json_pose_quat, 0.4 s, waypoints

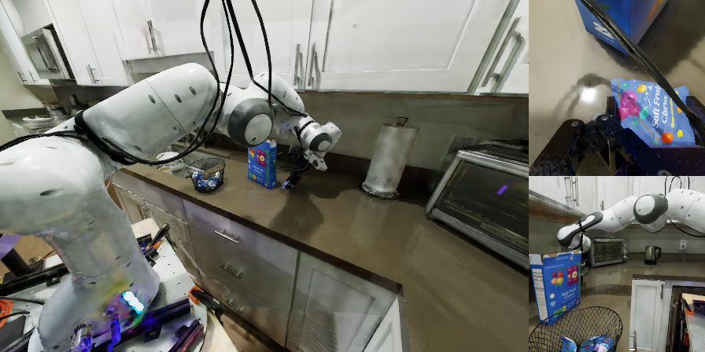R 691 52 11, -30 44 -85, 83 56 0, 66. Camera 49 -421 448, 63 63 -45, 71 -70 1
{"arm": {"position": [0.691, 0.052, 0.011], "rotation": [0.243, -0.450, -0.850, -0.128], "gripper": 0.066}}

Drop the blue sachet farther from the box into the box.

{"arm": {"position": [0.650, -0.022, 0.067], "rotation": [0.135, -0.398, -0.901, -0.110], "gripper": 0.039}}
